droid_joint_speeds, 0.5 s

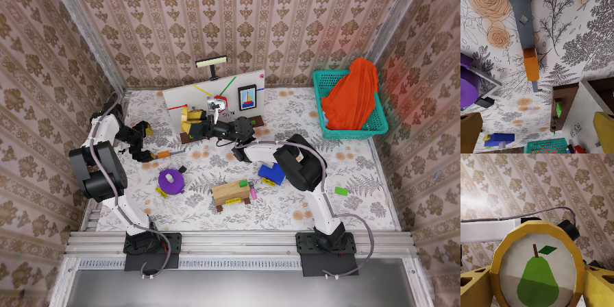R joints 43 126 78 73 -37 48, 336 168 287, 9 93 34, 86 10 -50, 66. L joints 15 104 78 -59 26 -83, 355 339 103, 20 -40 -89, 97 20 13, 92. Camera -165 4 949, 49 2 -87, 0 -100 -3

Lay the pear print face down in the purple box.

[0.01, 0.54, 0.77, -0.18, -0.19, 0.32, 0.40, 0.09, -0.12, 0.01, -0.05, 0.25, 0.25, 0.00]
